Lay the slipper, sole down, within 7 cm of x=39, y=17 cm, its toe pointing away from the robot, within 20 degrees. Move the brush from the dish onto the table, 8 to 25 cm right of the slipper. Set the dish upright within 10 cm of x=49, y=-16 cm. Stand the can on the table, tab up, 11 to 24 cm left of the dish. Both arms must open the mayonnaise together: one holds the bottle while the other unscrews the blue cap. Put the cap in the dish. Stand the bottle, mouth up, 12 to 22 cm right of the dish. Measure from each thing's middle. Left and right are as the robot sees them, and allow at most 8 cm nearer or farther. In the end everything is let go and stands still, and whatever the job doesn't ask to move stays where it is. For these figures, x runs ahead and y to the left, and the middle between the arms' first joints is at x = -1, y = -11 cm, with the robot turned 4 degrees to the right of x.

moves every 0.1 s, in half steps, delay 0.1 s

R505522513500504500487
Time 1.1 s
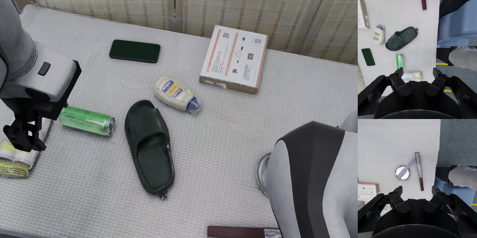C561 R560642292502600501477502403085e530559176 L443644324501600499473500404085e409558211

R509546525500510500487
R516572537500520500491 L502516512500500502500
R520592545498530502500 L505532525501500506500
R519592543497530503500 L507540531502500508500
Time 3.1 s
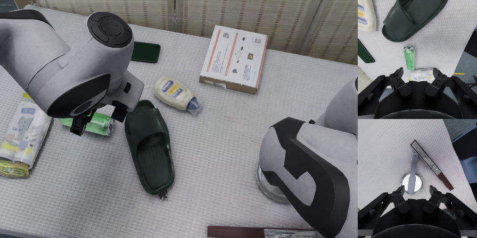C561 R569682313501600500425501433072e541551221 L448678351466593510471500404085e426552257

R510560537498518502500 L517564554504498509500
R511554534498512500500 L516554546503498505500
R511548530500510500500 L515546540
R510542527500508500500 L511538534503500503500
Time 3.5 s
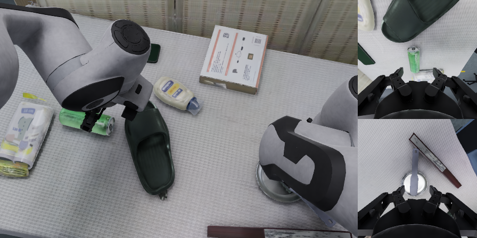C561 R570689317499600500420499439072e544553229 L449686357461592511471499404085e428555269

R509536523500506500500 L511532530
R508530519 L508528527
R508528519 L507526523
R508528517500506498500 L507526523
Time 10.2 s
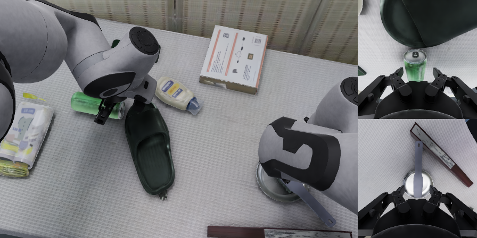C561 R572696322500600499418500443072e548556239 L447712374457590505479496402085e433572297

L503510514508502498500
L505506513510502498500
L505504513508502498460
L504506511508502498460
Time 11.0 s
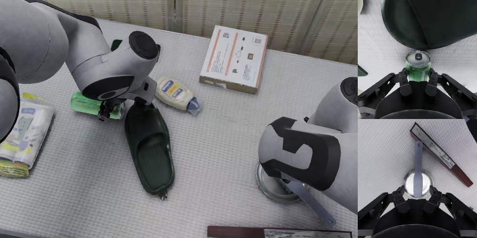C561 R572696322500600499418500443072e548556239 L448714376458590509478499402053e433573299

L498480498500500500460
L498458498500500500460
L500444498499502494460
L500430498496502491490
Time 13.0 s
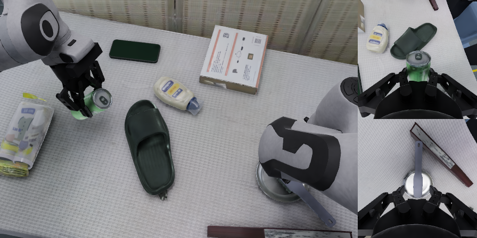C561 R572696322500600499418500443072e548556239 L448691363533589469454487412053e412563288

L539468451477520439490
L541470454477518438490
L541472454476518436490
L542472456476518434490
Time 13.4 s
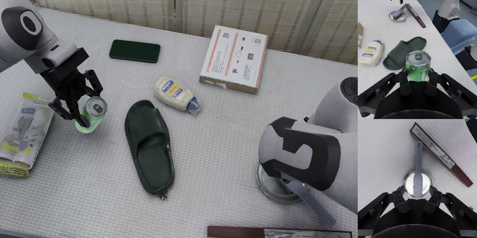C561 R572696322500600499418500443072e548556239 L449690355549575456445488418053e407566291

L542470458476516436490
L541468461478514437490
L540468465484510446490
L538468469488508455490
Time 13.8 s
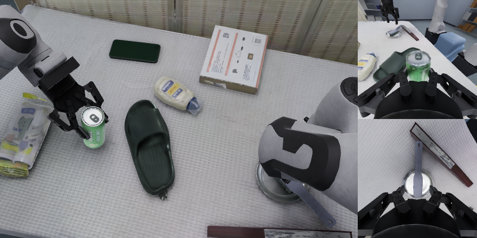C561 R572696322500600499418500443072e548556239 L451691347561556444437492423053e400572297

L536464476493506465490
L533464483496504472490
L530466487499502478490
L528468488502502479490
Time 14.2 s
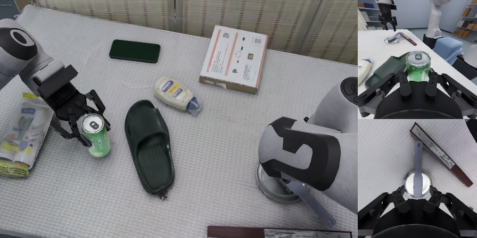C561 R572696322500600499418500443072e548556239 L452693343565548440435494424053e397575299

L528472486502502481490
L529476482500500482490
L529478482500500482490
L528478486501500484490
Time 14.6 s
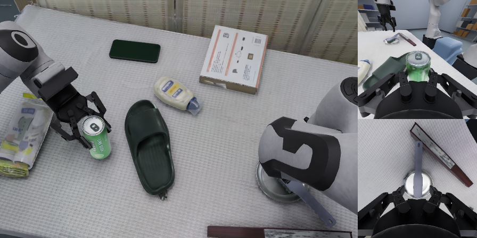C561 R572696322500600499418500443072e548556239 L453694342565547440434494425053e397576300

L527474490503500483490
L525472495503498483490
L524472497503498485490
L524472497503498485490
L524472497503498485490
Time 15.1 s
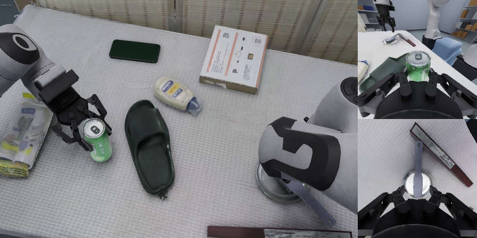C561 R572696322500600499418500443072e548556239 L453694341565546439434495425053e397576300

L520474496503500487490
L513478493502500491490
L505482493
L499486494
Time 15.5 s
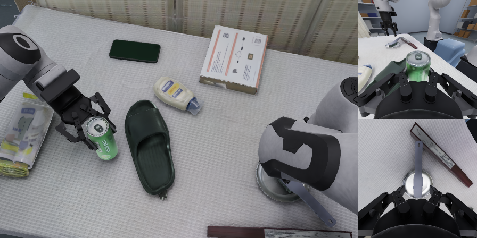C561 R572696322500600499418500443072e548556239 L456692341568543441434500425053e397576300

L495490495
L496494499
hold
hold
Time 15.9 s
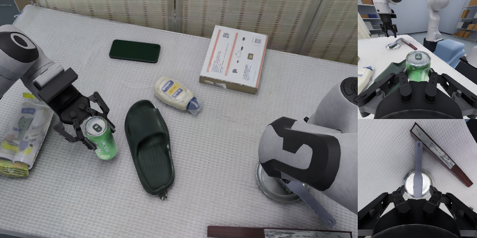C561 R572696322500600499418500443072e548556239 L456690340568543441434500425053e397575299

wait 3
L502510500
L500516500
L500522502
L501528504
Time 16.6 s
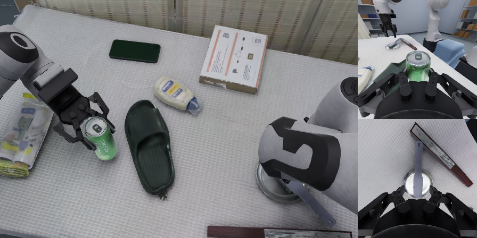C561 R572696322500600499418500443072e548556239 L456690340568542440434500425053e397575298

L501532504
L499536506
L500536508
L498536509
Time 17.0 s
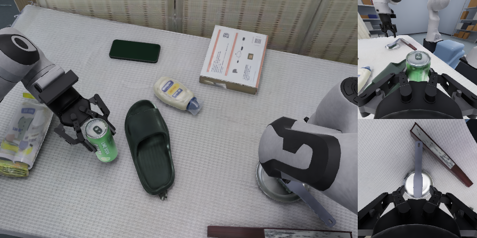C561 R572696322500600499418500443072e548556239 L456692339569541440434500425053e397575299

L498534509
L498532511
L498528511502502502533
L498524511502502502533
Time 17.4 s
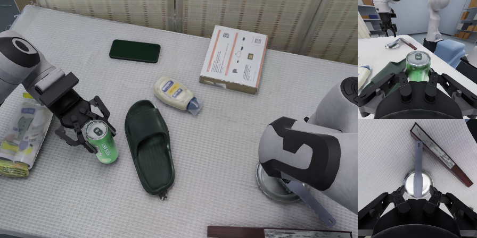C561 R572696322500600499418500443072e548556239 L456693339569541440435500424053e396576300

L498524511502502502533
L498524511502502502525
L498524511503502503516
L498522509503502503507
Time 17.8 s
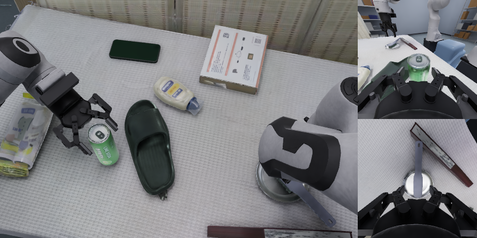C561 R572696322500600499418500443072e548556239 L456694340569541440435500424081e396577300

L481506518
L463490530
L451470547
L444454555
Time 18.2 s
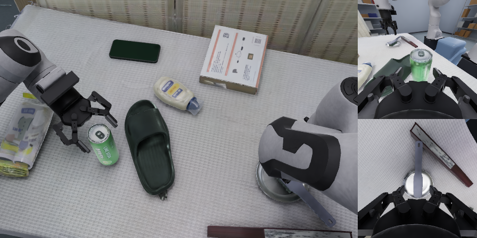C561 R572696322500600499418500443072e548556239 L454695343568543441435501424085e396578302

L467454546496500501500
L491460533493496504500
L514472516486486511460
L528480504481476516460
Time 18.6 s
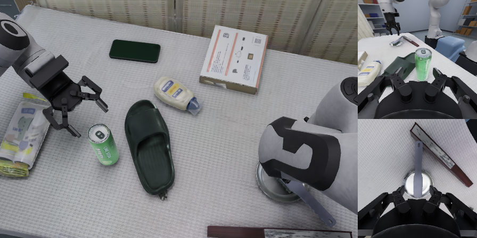C561 R572696322500600499418500443072e548556239 L450691351569545443435502424083e396579302

L536482498480466521464
L540484498479458527473
L539484490480454531482
L537482484479450535491
